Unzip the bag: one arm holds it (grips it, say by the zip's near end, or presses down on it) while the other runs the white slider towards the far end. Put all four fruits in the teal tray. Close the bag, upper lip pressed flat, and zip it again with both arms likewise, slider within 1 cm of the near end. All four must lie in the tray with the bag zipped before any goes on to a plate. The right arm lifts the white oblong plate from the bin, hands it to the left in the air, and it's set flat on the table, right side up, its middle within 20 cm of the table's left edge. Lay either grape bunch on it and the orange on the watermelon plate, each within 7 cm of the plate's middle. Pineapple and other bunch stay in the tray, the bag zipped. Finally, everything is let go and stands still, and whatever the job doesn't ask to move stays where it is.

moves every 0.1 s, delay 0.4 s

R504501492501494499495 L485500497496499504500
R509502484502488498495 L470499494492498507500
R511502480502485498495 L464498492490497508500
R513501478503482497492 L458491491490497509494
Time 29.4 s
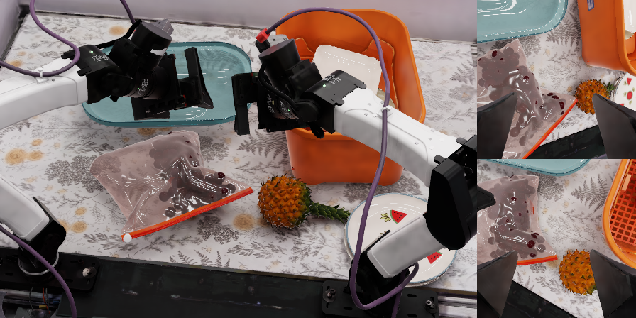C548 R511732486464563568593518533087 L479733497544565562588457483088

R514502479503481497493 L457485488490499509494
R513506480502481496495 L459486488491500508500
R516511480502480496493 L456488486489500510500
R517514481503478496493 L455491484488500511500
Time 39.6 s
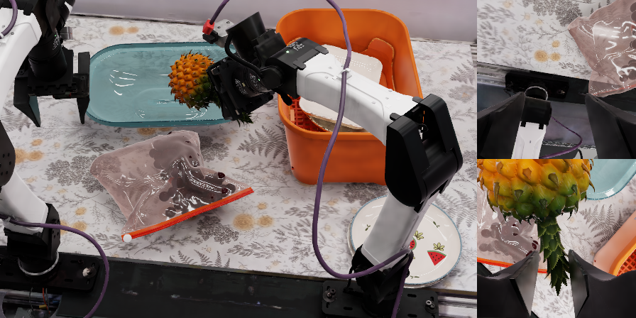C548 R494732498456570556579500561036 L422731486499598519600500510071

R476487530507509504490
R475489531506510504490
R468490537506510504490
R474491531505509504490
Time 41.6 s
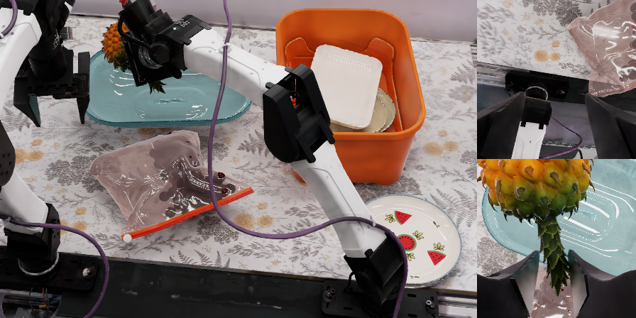C548 R457742529470566568592501540036 L422731486499598519600500510071

R507490503502503499490
R507489503503503499490
R506488504503503500490
R506488504503503500490
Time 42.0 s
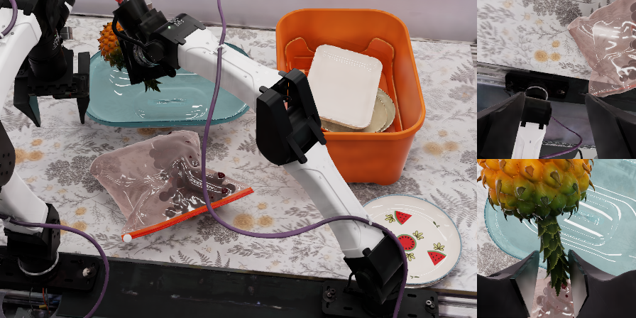C548 R455743530471567569592501539036 L422731486499598519600500510071

R506488503503502500490
R504489502
R503489502
R502489501
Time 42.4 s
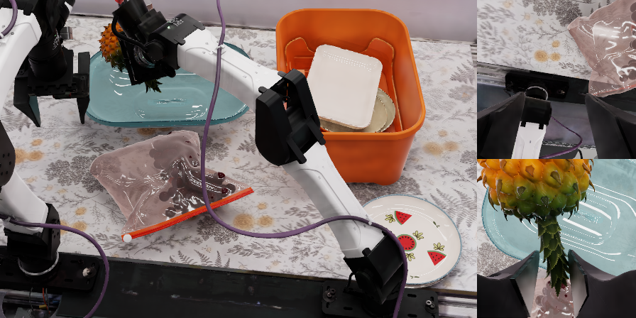C548 R456743530472567569593500537036 L422731486499598519600500510071

R501490501
R501490500
R501490500
R501490500
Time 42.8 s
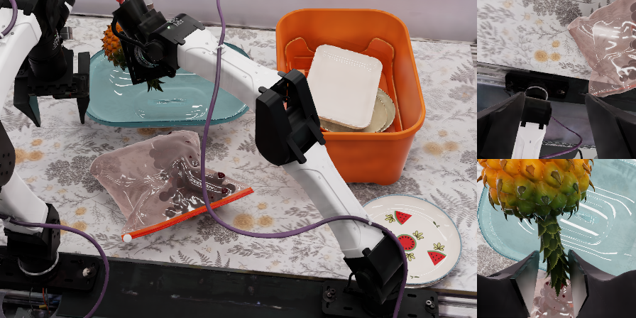C548 R456743531473566570593499536036 L422731486499598519600500510071

R501493500
R500498500
R500503500
R499506501
R499506501
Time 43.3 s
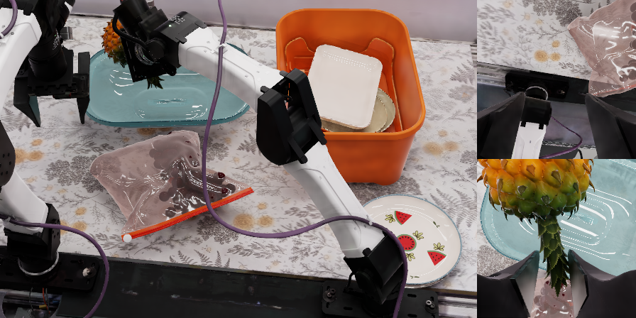C548 R457739531472565571593500536036 L422731486499598519600500510071

R499506500
R499506500
R499506500
R499506501
R499506501
R499506500
R494519506
R489531512
R485544517
R482555519
R482554520
R482542520
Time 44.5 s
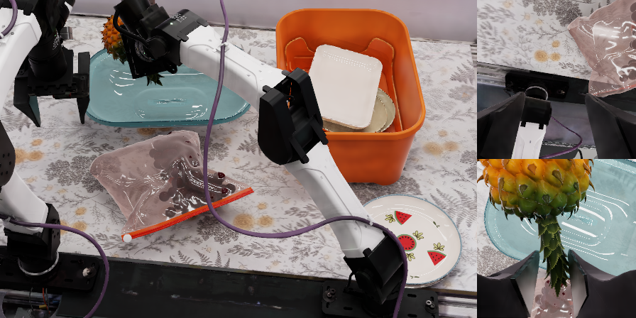C548 R456739531471563572593501536036 L422731486499598519600500510071

R486519517503500504490
R489512514504500504490
R491510512503500504490
R493517511502500503490
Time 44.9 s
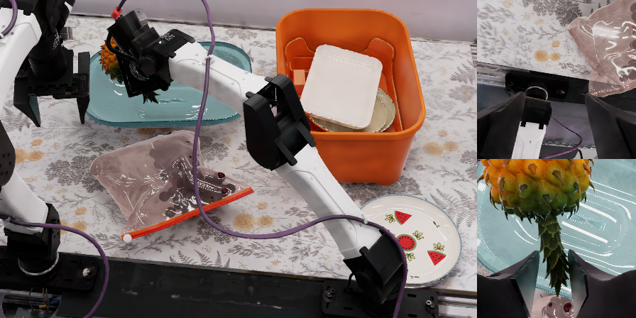C548 R452759535475568569593497537036 L422731486499598519600500510071

R496523508
R499529506
R501530504
R502530503
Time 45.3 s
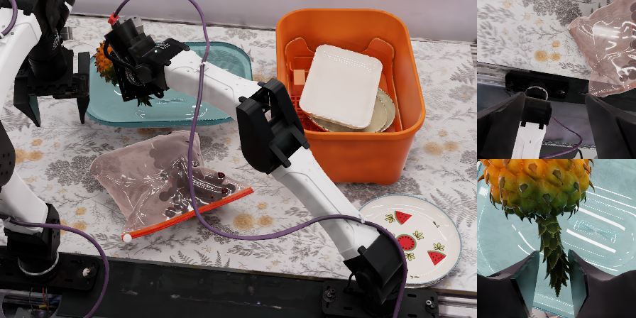C548 R448759538472563572593500537036 L422731486499598519600500510071

R502527503
R502525503
R502524503
R502523503
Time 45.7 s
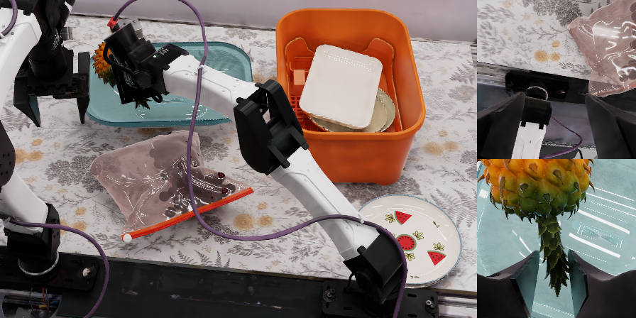C548 R448764539471563572593500537035 L422731486499598519600500510071

R502519503
R502516503
R503515502499500499522
R503515502499500499522
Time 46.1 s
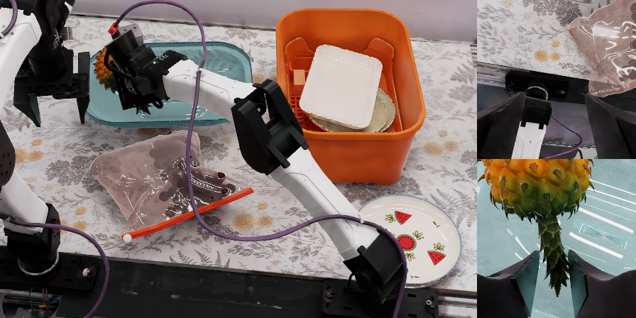C548 R448767539471563572593500537035 L422731486499598519600500510071

R504516501498500498521
R505513501
R505513500498500498500
R505512500498500498500
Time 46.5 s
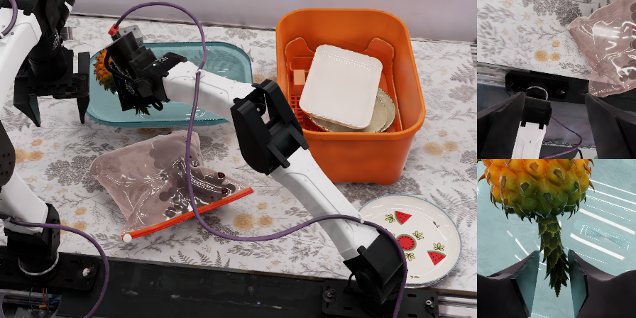C548 R447768539471562572593501537054 L422731486499598519600500510071

R504512500498500498500
R503509499
R501506499
R500503498
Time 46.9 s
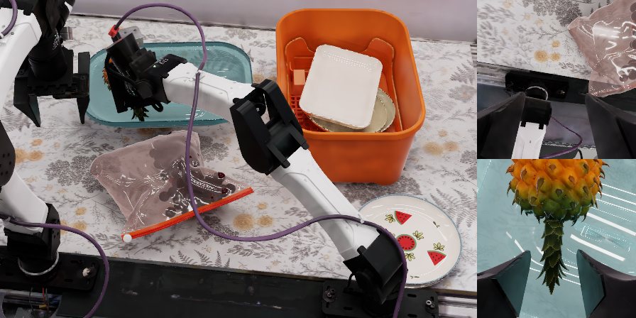C548 R447769539471562573593501537056 L422731486499598519600500510071

R500501498
R500501498
R500501498
hold
